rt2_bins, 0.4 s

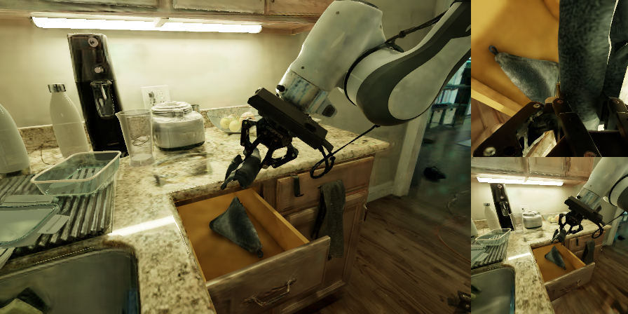R 491 399 103, 44 27 -86, 71 49 51, 31. Camera 104 699 314, 78 -51 -36, -56 -83 -3

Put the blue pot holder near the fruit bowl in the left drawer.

0 128 128 117 128 128 129 254
